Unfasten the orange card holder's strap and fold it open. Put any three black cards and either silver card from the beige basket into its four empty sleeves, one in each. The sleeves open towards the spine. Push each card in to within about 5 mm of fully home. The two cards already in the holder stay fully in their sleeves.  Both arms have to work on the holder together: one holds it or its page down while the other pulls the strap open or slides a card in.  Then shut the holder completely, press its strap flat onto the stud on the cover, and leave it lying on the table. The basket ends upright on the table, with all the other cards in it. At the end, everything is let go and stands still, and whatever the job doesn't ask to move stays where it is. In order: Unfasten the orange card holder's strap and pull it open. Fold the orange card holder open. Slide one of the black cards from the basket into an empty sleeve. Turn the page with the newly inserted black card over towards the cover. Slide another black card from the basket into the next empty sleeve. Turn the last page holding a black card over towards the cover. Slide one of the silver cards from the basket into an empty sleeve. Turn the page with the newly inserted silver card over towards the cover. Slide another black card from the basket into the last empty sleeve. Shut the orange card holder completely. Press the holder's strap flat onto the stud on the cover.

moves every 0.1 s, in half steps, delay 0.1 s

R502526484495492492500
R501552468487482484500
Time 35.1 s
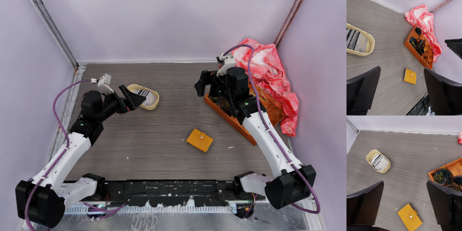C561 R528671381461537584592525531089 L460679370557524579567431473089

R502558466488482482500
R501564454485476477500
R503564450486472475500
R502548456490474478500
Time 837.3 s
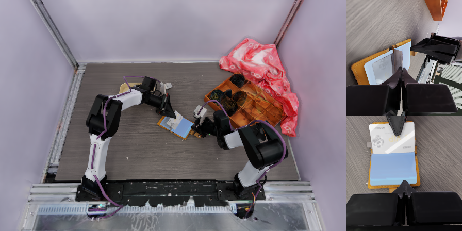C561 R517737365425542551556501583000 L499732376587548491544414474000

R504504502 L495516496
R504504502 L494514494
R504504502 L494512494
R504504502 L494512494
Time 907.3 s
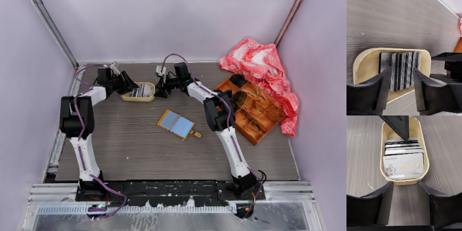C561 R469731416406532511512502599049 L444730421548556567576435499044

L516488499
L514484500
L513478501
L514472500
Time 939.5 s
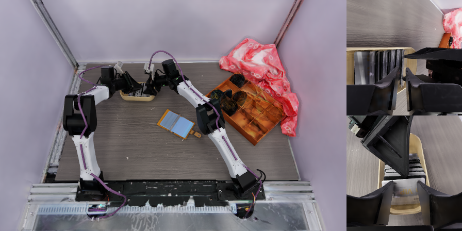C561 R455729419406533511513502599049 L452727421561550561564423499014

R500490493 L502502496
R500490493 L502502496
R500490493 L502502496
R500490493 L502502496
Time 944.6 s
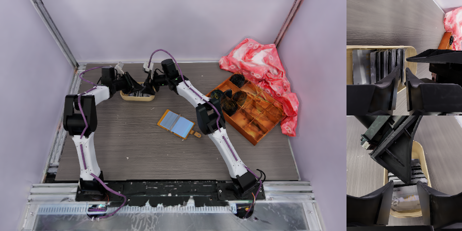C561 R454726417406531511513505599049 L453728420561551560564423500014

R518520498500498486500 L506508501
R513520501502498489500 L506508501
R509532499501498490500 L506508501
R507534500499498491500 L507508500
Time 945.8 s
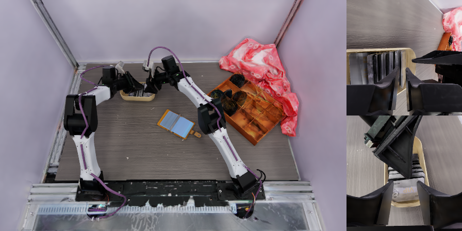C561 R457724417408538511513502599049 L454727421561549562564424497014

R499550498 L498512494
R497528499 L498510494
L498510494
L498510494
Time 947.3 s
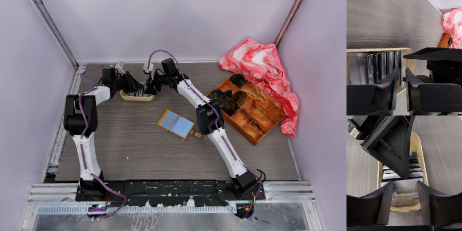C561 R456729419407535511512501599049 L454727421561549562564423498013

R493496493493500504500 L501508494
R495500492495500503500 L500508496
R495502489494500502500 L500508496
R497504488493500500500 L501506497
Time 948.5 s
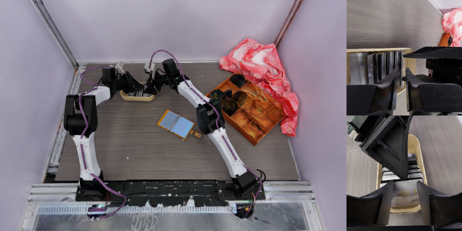C561 R455729419406533511513503599049 L454727421561549562564423498013

R497500492 L501504497
R496498493 L501504497
R496498493 L501504497
R497498495 L501504497
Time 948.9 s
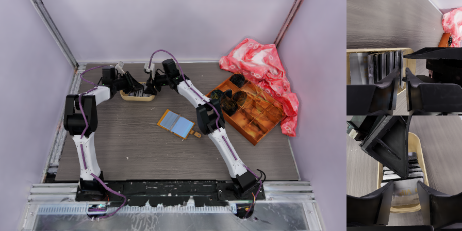C561 R456729419407534512514504599049 L454727421561549562564423498013

R495498496 L501504497
R495496496 L501504497
R495496496 L501504497
R496496498 L501504497
R496496498 L501504497
R496496498 L501504497
R496496498 L501504497
R496496498 L501504497
R496496498 L501504497
R496496498 L501504497
R501498497 L501504497
R505496497 L501504497
R509502496501498497500 L501504497
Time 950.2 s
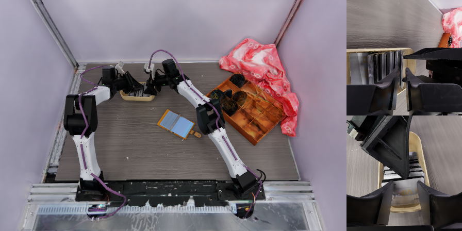C561 R456729418407535511514505599049 L454727421561549562564423498013

R514506500501498494500 L501504497
R515506505 L501504497
R516508506501500494500 L501504497
R517512508500500493500 L501504497
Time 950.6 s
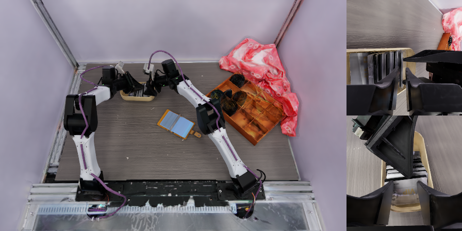C561 R456729417407536510512504599049 L454727421561549562564423498013

R517514508498500494500 L501504497
R514518510 L501504497
R515518519 L501504497
R518520524504504500500 L501504497
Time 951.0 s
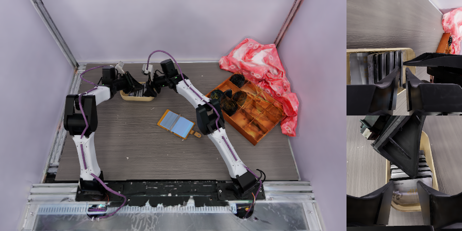C561 R455729415408539508511506599049 L454727421561549562564423498013

R516518525504504500500 L501504497
R516518525504504500500 L501504497
R516518525504504500500 L501504497
R517518527504506500500 L501504497
R516518525504506500500 L501504497
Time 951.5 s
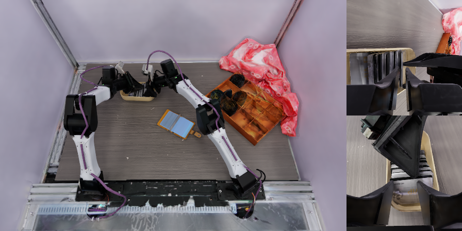C561 R455729415408539507510505599049 L454727421561549562564423498013

R516518525503506501500 L501504497
R515518523503504501500 L501504497
R512516518 L501504497
R511516517 L501504497
R510516512501506497500 L501504497
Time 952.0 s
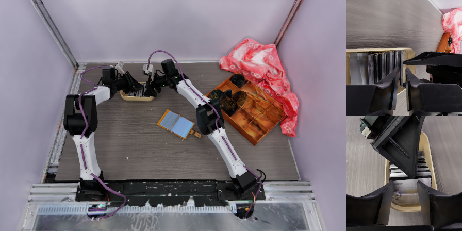C561 R456729416407537507509505599049 L454727421561549562564423498013

R508516509501506497500 L501504497
R507514507500506496500 L501504497
R506514501 L501504497
R502512496497502495500 L501504497
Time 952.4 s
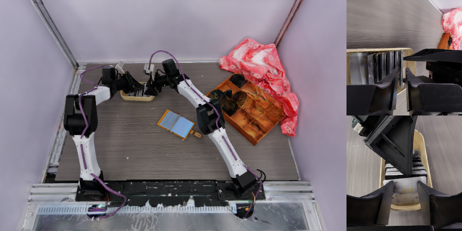C561 R457730418407536510511502599049 L454728421561549562564423498013

R500510493 L501504497
R500508493 L501504497
R502508492 L501504497
R503508493 L501504497
R504508495 L501504497
R504508495 L501504497
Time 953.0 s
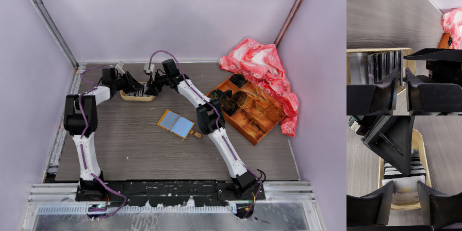C561 R457730418407536510511502599049 L454728421561549562564423498013

R504508495 L501504497
R504508495 L501504497
R504508495 L501504497
R501508494 L501504497
R498506497497500499500 L501504497
R495504496497502502500 L501504497
R493502497 L501504497
R491500497496502505500 L501504497
R486496497497500507500 L501504497
R484494498498500508500 L501504497
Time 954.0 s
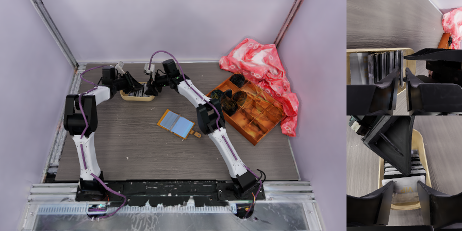C561 R457730418407536510512502599049 L454728421561549562564423498013

R483494496498500508500 L501504497
R483494496498500508500 L501504497
R485494495499500506500 L501504497
R485494495 L502504496
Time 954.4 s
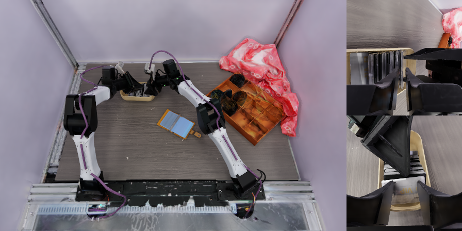C561 R456729419406534511513504599049 L453728421561549562564423498013

R487496494 L502504496
R487496494 L502504496
R487496494 L502504496
R487496494 L502504496
R487496494 L502504496
R487496494 L502504496
R487496494 L502504496
R487496494 L502504496
R487496494 L502504496
R487496494 L502504496
R484492494499498506500 L502504496
R481490493500498507500 L501504497
R478488493501498509500 L502504496
R477486491501498509500 L502504496
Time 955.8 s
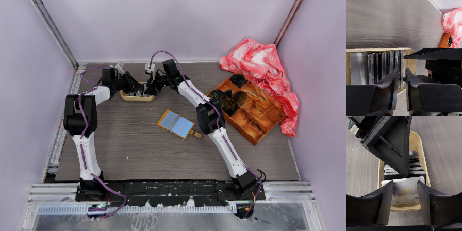C561 R456729419406533511513504599049 L453728421561549562564423498013

R476486489501498509500 L502504496
R474484489502498511500 L502504496
R476484489501496509500 L503504498
R476484489501496509500 L503504498
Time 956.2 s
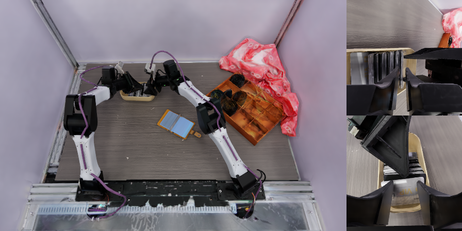C561 R456729419406531512514504599049 L453728421561549562564423498013

R475486487502496506500 L503504498
R476484489502496506500 L503504498
R475484487502496506500 L503504498
R476486489502496506500 L503504498
R476486489502496506500 L505504497
R476486489502496506500 L503504498
R475484487502496506500 L505504497
R476484489502496506500 L505504497
R476486489502496506500 L503504498
R476484489502496506500 L503504498
R476484489502496506500 L503504498
R479488490502494503500 L505504497
R483490489501494502500 L503504498
R485490491502496499500 L503504498
R487492492 L503504498
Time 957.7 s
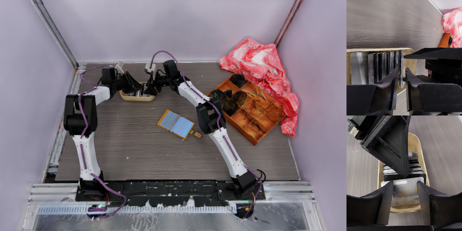C561 R456729419406531512514505599049 L453728421561549562564423498013

R487492492 L503504498
R487492492501494502500 L503504498
R487492492501494502500 L503504498
R487492492501494502500 L503504498
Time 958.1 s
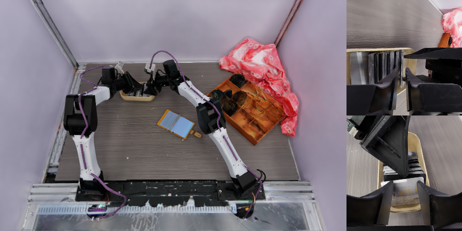C561 R456729419406532512515504599049 L453728421561549562564423498013

R487492492501494502500 L503502498
R487492492501494502500 L503502498
R487492492502494503500 L503502498
R487492492502494503500 L503502498
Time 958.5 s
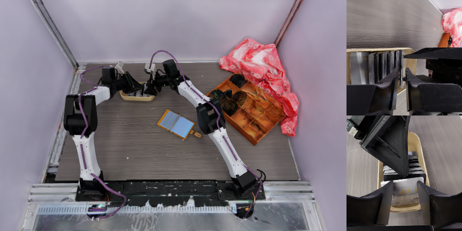C561 R456729419406533512514505599049 L453728421561549562564423498013

R487492492502496503500 L503502498
R488492493 L503502498
R490492495 L503502498
R490494495 L503502498
R491494494 L503502498
R490492495 L503502498
R491494494 L503502498
R491494494 L503502498
R492494495 L503502498
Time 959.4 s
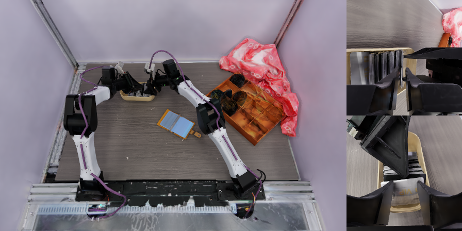C561 R455729419406533512514504599049 L453728421561549562564423498013

R494496494 L503502498
R497498495 L503502498
R498500494 L503502498
R500500496 L503502498
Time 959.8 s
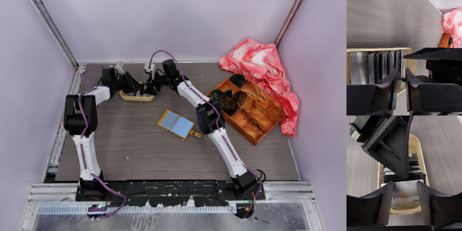C561 R455728419406532512514503599049 L453728421561549562564423498013

R500500496 L503502498
R500500496 L503502498
R500500496 L503502498
R500500496 L503502498
R500500496 L503502498
R500500496 L503502498
R500500496 L503502498
R498500497 L503502498
R495498496498498501500 L503502498
R493496497 L503502498
R493496497499498503500 L503502498
R491494497 L503502498
R490494499499500506500 L503502498
R490494499 L503502498
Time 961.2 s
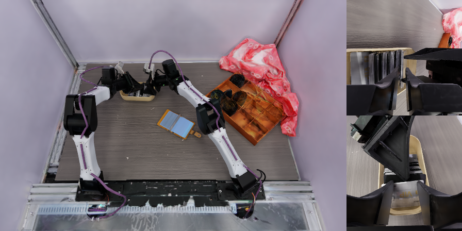C561 R455728419406532512514503599049 L453728421561549562564423498013

R492494498 L503502498
R494498499 L503502498
L503502498
L503502498
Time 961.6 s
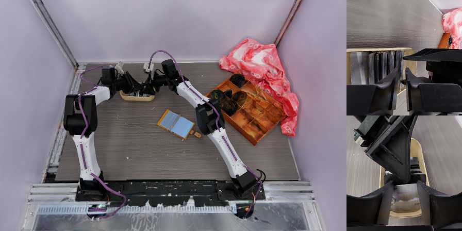C561 R453727419405530512513503599049 L453728421561549562564423498013

L503502498
L503502498
L503502498
L503502498
L503502498
L503502498
L503502498
L503502498
R497500499 L503502498
R496500500 L503502498
R496498500 L503502498
R494498502499500503500 L503502498
R493496500 L503502498
R494496502 L503502498
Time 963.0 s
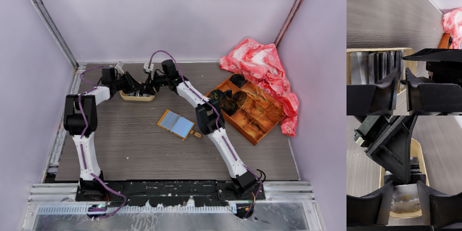C561 R453727419405529512513503599049 L453728421561549562564423498013

R494498502 L503502498
R494498502 L503502498
R494498502 L503502498
R496498500 L503502498
L503502498
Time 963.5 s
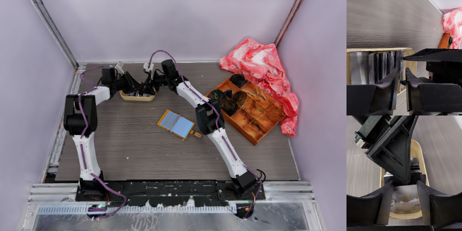C561 R453727419405529512513503599049 L453728421561549562564423498013

L503502498
L503502498
R501504502 L503502498
R504504502 L503502498
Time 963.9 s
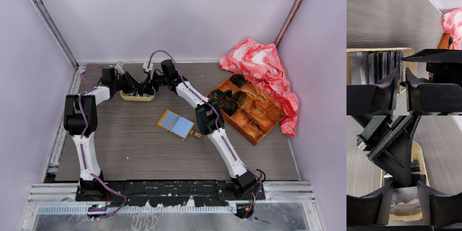C561 R452726418405528511513503599049 L453728421561549562564423498013

R504504502 L503502498
R503504501 L503502498
R504504502 L501504497499500498495
R503504501 L497506499498500497495
R503504501 L497508499498500494493
R503504501 L499504498500500493495
R503504501 L499502498500502493495
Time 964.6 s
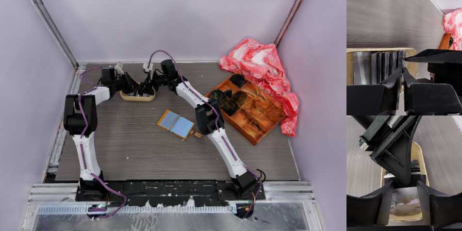C561 R452726418405528511513503599049 L453729421561549562563423499002

R503504501
R504504502
R504504502
R501504502
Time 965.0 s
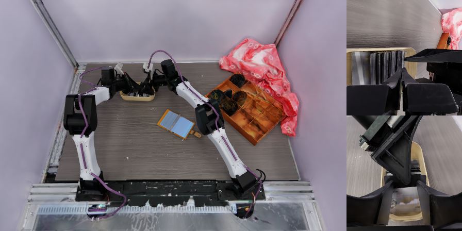C561 R452726418405528511513503599049 L453728421562548561562422499001

R503504501 L497502499501500497504
R504504502
R504504502
R503504501
R504504502
R502504503
R503504501
R504504502
R504504502
R502504503
R504504502
R502504503
R516492502 L498502501500500500490
R527480501
R544474498500502496500
R560468497498502494500
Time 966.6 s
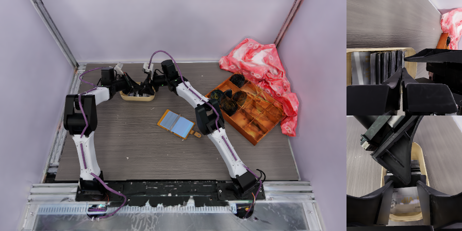C561 R452727418404527511512502599049 L453728421563548561561421499001

R573462498498502494500
R581456504501504494500 L497502499
R586446508505504497500 L488490500
R590442511508504497500 L478478502
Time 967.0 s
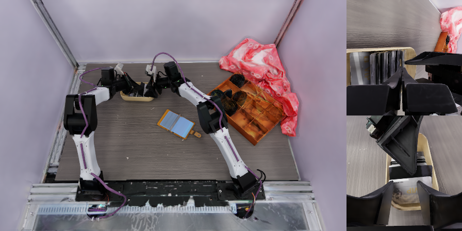C561 R458729414405531508511506599049 L454728420565547560560420498000

R596444512508504497500 L471464507
R597446513509506499500 L466452510505494504500
R582448516509506499500 L468452513507494503500
R566452521509506499500 L464440518510492505500
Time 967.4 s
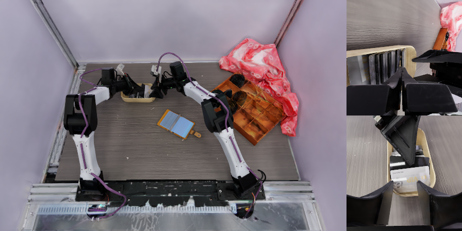C561 R465727411405531507509506599049 L454729418567549556559419500000

R553454527509508499500 L464430521510492505500
R547454529509510499500 L462424522512492504500
R548454531508510497500 L462422522514492503500
R548454533508512497500 L463418524517490504500
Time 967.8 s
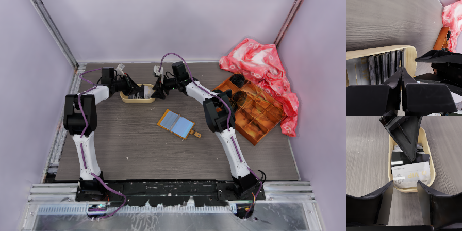C561 R466727411405531505507506600049 L454729417566552554560420503000

R545456533508512497500 L462412527519490504500
R537458531507512500500 L464406528521490503500
R519464521508506502500 L466400532523492502500
R490462507512500504500 L468396535524492501500
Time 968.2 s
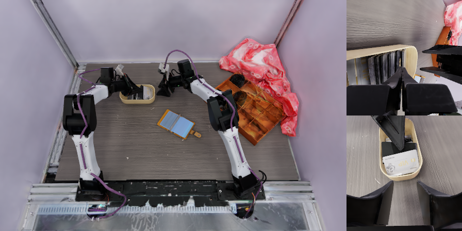C561 R476726416407534512515507599049 L453729416565554553561421506000

R476464496510494505500 L469396537527492501500
R471468492510494505500 L472396537529492500500
R474476493508494505500 L473396539530492502500
R482484498508496505500 L474398541532492501500
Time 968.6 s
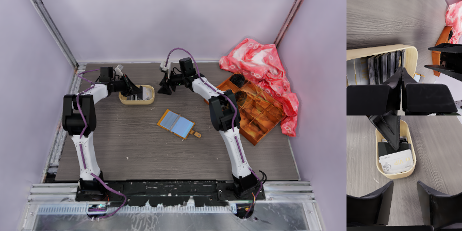C561 R474723415407534512514505599049 L452729415565556552561421508000

R493488504505498504500 L474396541532492501500
R501490509 L474396541532492501500
R503492508 L476398540532494501500
R503494505 L483404540531496499500
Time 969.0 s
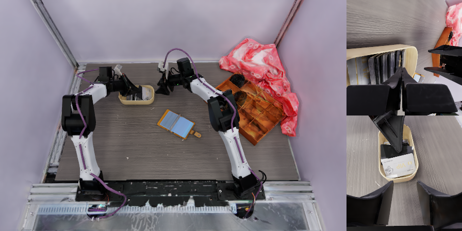C561 R472722415406533512513503599049 L449726416563556554562422509000

R502494503 L497418533528500499500
L509446521521502499500
L511476510512504497500
L509498503
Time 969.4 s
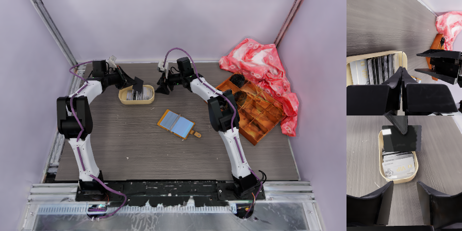C561 R472721415406532512513502599049 L447715421562549562562422500000

L507508500
L508510497
R502504499 L507512496
R502504499 L507514493
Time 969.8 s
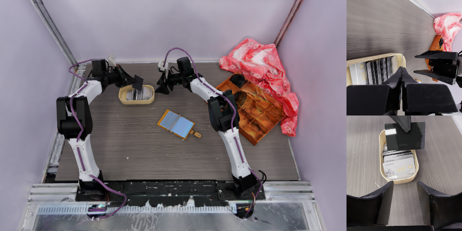C561 R472721415406531511513502599049 L447714422562548563562422499000

R503504501 L506514494
R503504501 L506514494
R503504501 L506516494
R501504502 L504516495
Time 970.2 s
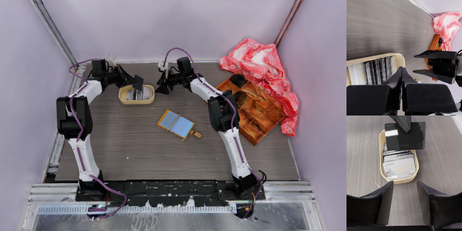C561 R472721415406531511513502599049 L448714422563547562561421498000

R500504500 L502516496
R501504502 L502516496
R502506499 L502514496
R502506499 L501512497
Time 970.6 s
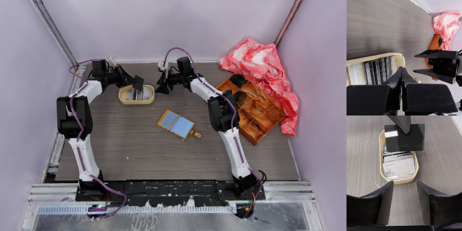C561 R472721415406531511513502599049 L448715421563548561561421498000

R502506499 L501506497
R502506499
R502506499
R502506499
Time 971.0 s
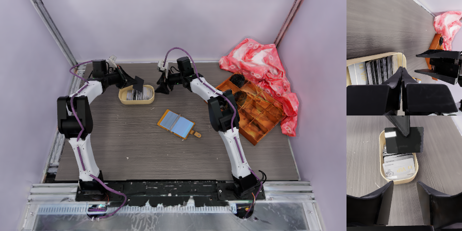C561 R472721415406531511513502599049 L448716421563548561561421499000

R530506490499502498460
R560504482499502498460
R573504476499504498462
R581486474504508500489
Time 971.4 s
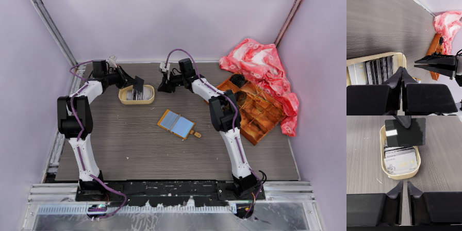C561 R478725412407534511515507599004 L448716421563548561561421499000

R575474468510512501500
R560474464512512500500
R550476456513514499500 L522498483500504500500
R547484451512518497500 L544496469499508498500
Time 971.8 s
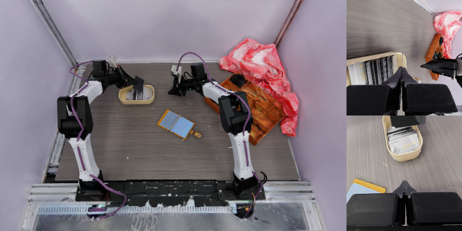C561 R489722406408535517520507598000 L448716421563548561561421499000

R544496450508520495500 L553492463499510498500
R546496449508524495500 L561470462505514497500
R545494452508526495500 L560450468511516495500
R543500453507526493500 L551442472513514494500
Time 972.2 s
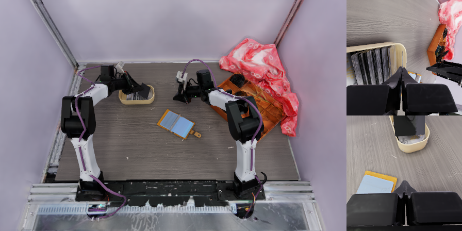C561 R496722395410537524528506596000 L458722413567552552561421501000

R544498450507526493500 L556436469515518493500
R546500449507528493500 L559436466516520492500
R543506448506526494500 L555440467515518493500
R544508447505526492500 L559444462513520491500
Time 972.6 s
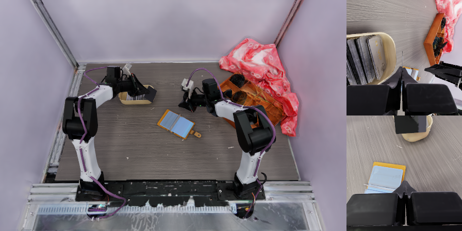C561 R503721384414540533538505593000 L467720407573550546559419496000

R546508446506526494500 L560444461513520491500
R543512448503524493500 L554446465513518491500
R549520447503524493500 L555450460513520491500
R554524451503524493500 L554452455512520490500
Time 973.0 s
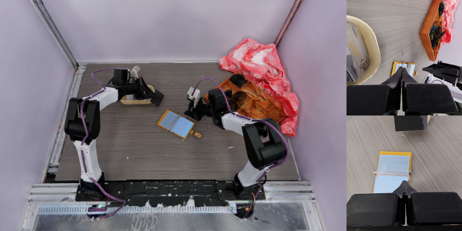C561 R509721375419541541546503589000 L476720400578549538556418491000

R553532454501522494500 L548454460512518490500
R549552461501518494500 L548460452514520489500
R539568472502514496500 L548464450514522489500
R529572479502510496500 L540464455514520489500
